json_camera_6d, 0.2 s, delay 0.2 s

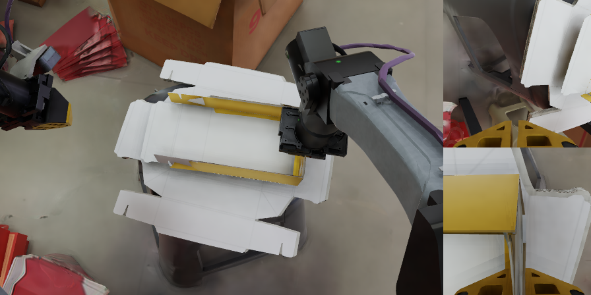R 138 2 688, 0 32 95, 99 16 -5, 3. L -259 -47 669, 51 30 81, 86 -20 -47, 0. Camera 700, 0 -34 -94
{"right": {"position": [0.138, 0.002, 0.688], "rotation": [0.164, -0.935, 0.314, 0.986, 0.156, -0.053], "gripper": 0.003}, "left": {"position": [-0.259, -0.047, 0.669], "rotation": [-0.017, -0.932, 0.362, 0.863, -0.197, -0.465], "gripper": 0.000}}

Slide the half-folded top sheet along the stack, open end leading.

{"right": {"position": [0.080, -0.013, 0.706], "rotation": [0.097, -0.934, 0.343, 0.995, 0.090, -0.037], "gripper": 0.000}, "left": {"position": [-0.259, -0.047, 0.669], "rotation": [-0.017, -0.932, 0.361, 0.862, -0.197, -0.466], "gripper": 0.000}}
